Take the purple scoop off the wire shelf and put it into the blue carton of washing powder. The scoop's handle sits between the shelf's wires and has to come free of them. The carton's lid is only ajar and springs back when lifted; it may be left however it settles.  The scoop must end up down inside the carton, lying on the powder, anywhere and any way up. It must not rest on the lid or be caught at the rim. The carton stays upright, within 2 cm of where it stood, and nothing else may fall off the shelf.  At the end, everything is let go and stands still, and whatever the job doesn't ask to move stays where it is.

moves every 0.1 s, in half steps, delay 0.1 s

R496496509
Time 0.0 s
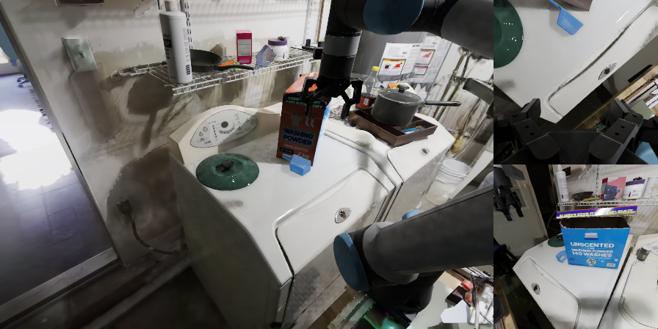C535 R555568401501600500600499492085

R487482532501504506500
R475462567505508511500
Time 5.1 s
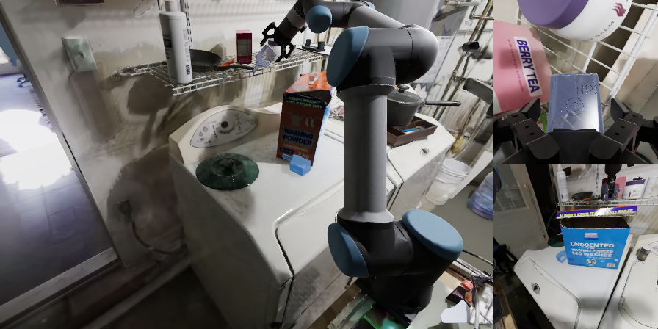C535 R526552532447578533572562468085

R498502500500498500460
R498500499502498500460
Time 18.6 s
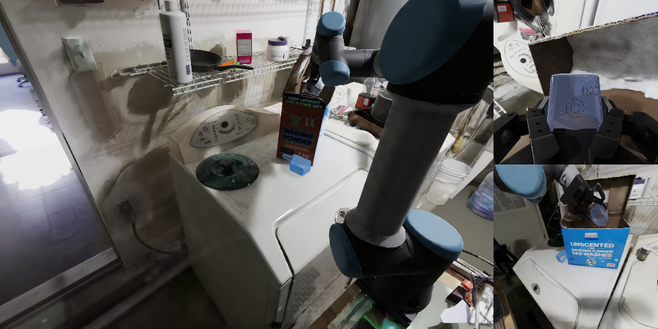C535 R571571494513575564450561439057

R507516521495498497490
R506516519
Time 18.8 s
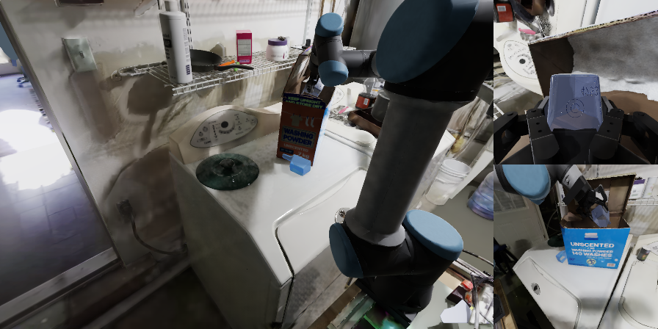C535 R571572496514576564450561438057

R506516517494498499490
R503516514
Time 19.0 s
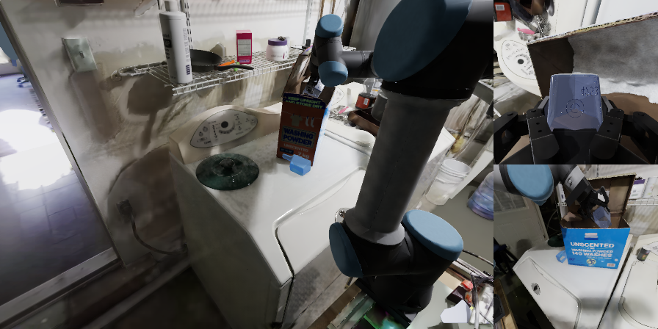C535 R572574497513577563451560437057

R502522510490498502490
R499530506489496505490
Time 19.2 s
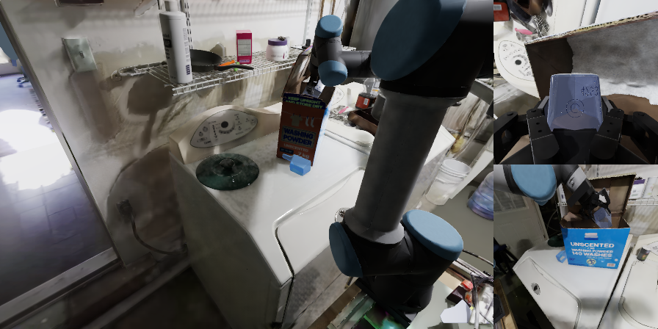C535 R572576498513578561451558435057

R499530502487496505490
R498528500485494507490
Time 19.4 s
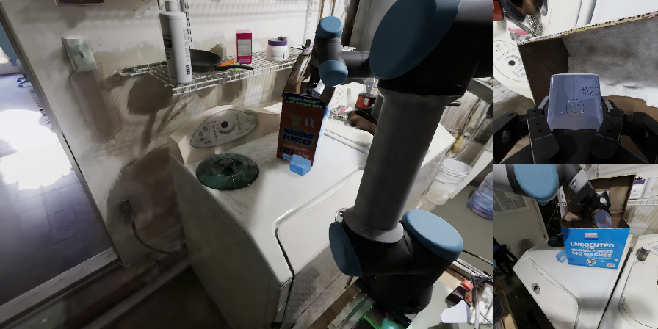C535 R572578498511581558451555433057

R498524499484494510490
R498526499480492511490
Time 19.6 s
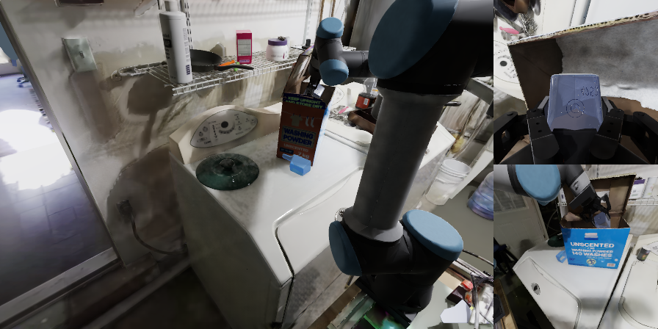C535 R572581498508583554451551429057

R497526497480494511490
R497528495478492511490
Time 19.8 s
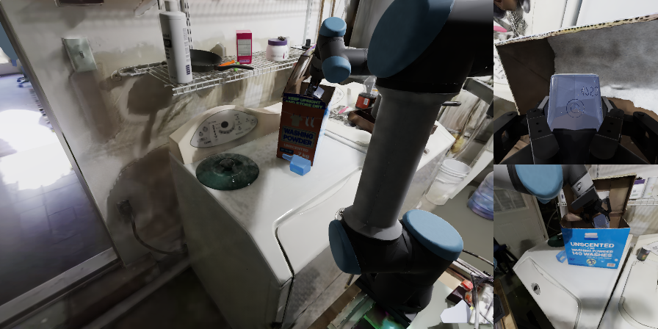C535 R572583498504587549451545425057

R494530491478492513490
R494532491478492513490
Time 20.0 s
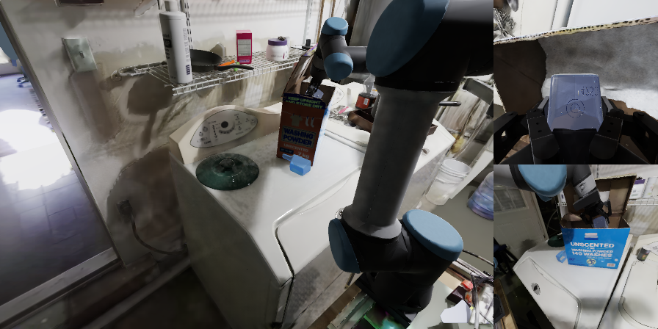C535 R571585497500590543451538421057

R493530489480494513490
R495528487480494513490
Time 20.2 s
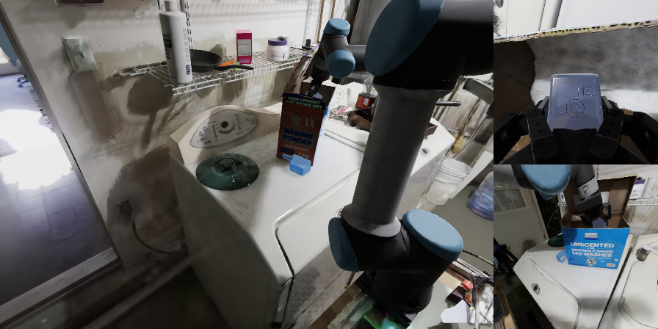C535 R571588496495593537452530418057

R494528483480492513490
R496518491487494507490
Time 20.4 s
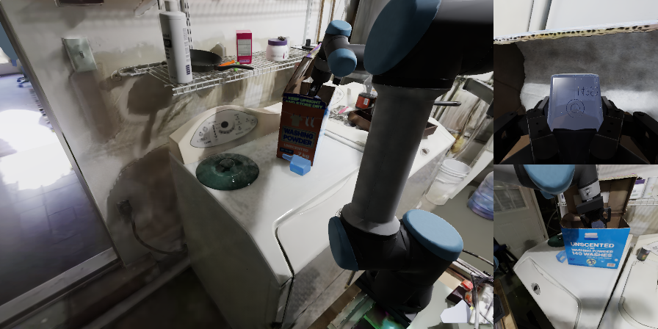C535 R570591494490595531452523415057

R496520493489496507490
R496524493487496507490
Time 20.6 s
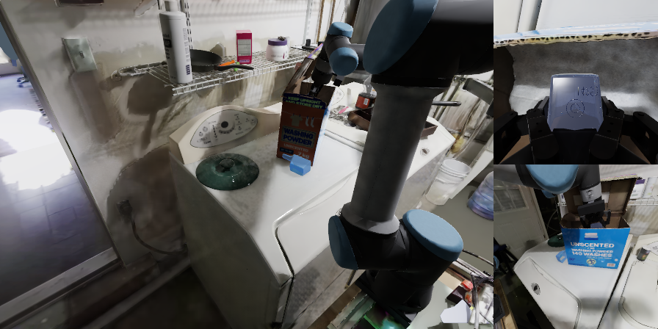C535 R570593493487596526454518413057

R495530489484494512490
R496526493488494509490
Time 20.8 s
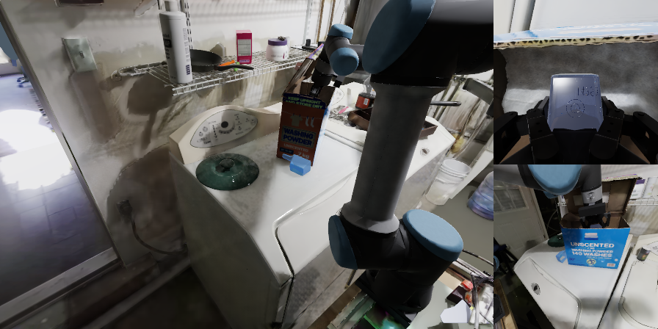C535 R569595492485596522454513412057

R499524494492496508490
R500518498495498505490
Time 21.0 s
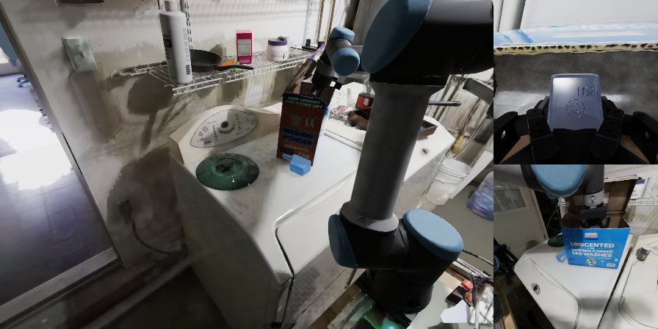C535 R569597491481596518455508411057

R500514498497498503490
R500510500
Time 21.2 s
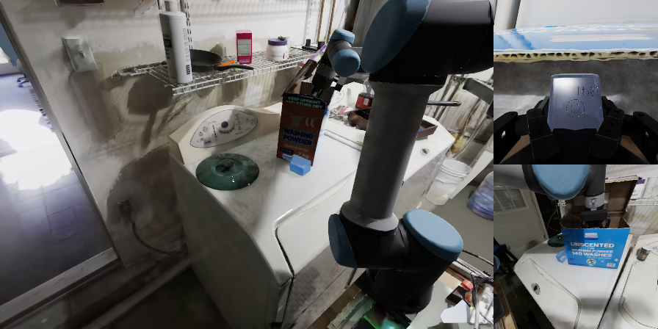C535 R569598491480596517456507410057

R500510498496498501490
R500508500499500502528
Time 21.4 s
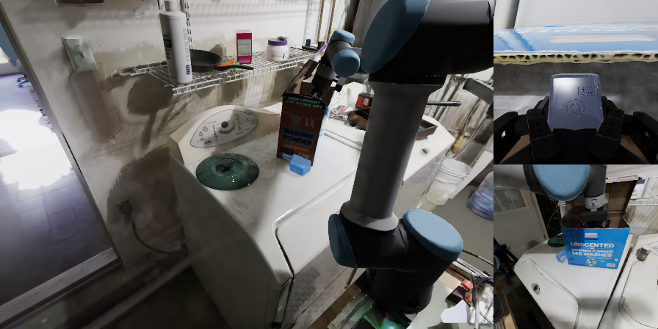C535 R569599491480596516456506410057

R500506500499500502528
R500502502500500500528
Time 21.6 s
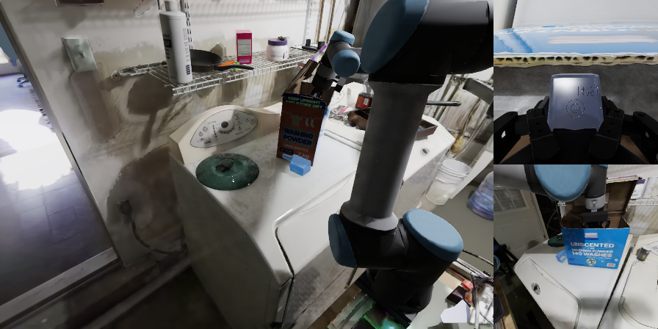C535 R569600491479596516456505410061

R500500500500500500520
R500502500500500500508
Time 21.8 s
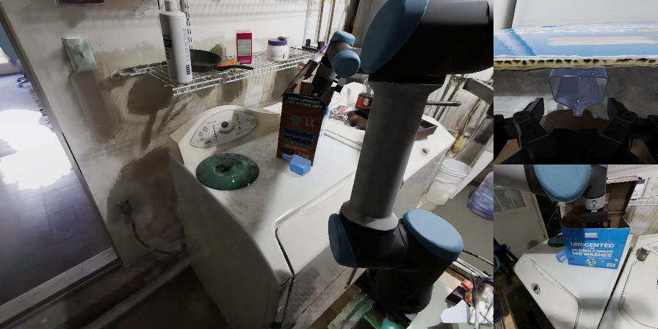C535 R569600491479596516456505410081

hold
hold
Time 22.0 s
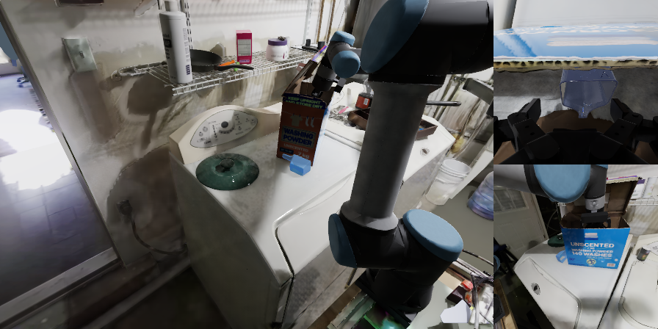C535 R569600491479596516456505410084

hold
hold
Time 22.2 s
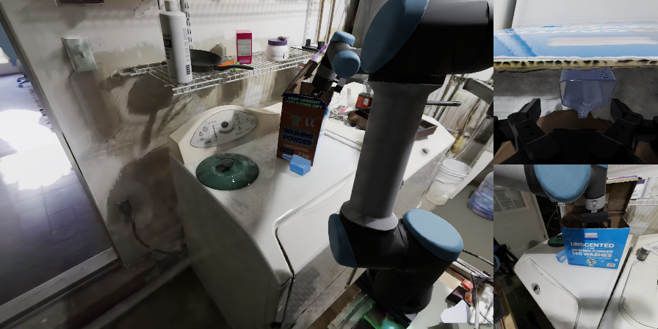C535 R569600491479596516456505410084

hold
hold
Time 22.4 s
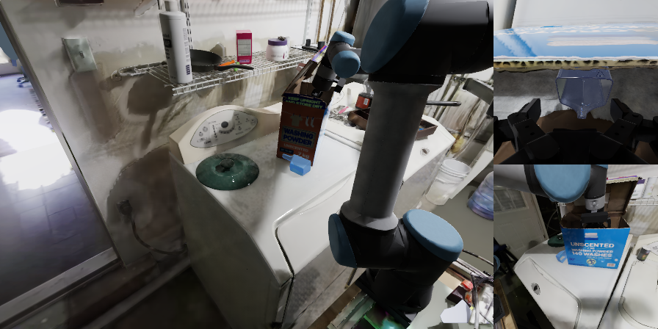C535 R569600491479596516456505410084

hold
R500492500
R500484500
R500472500
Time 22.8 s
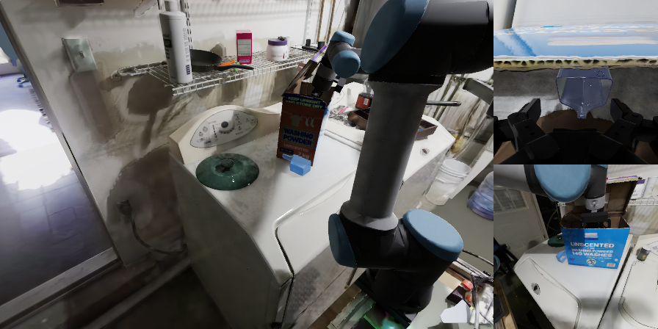C535 R569599491479596516456505410084

R502466500
R502462500
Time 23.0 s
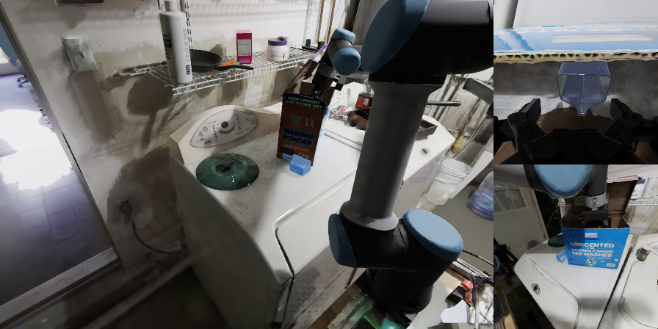C535 R569597491479596515456505410084

R501462498502500500500
R501462498
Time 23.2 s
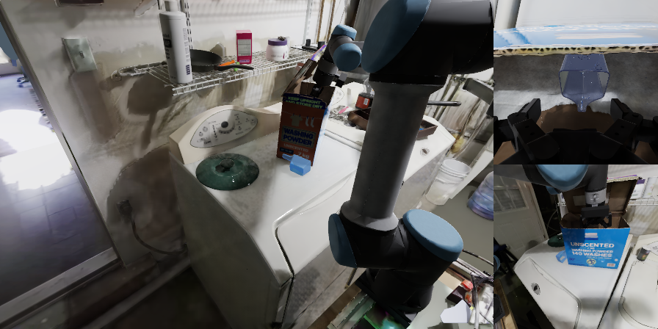C535 R569594491479596515456505410084

R501472498
R504472499504502499500
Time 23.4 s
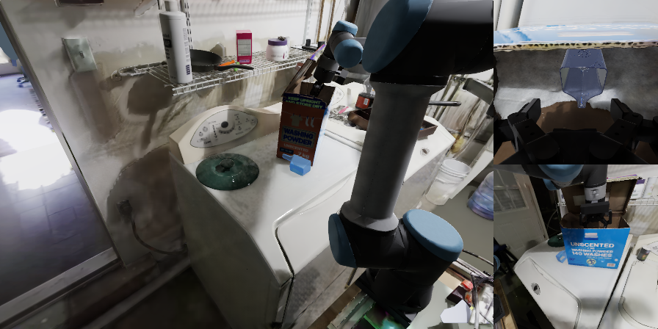C535 R569592490479596516456505410084

R503470497
R505462497506502499500
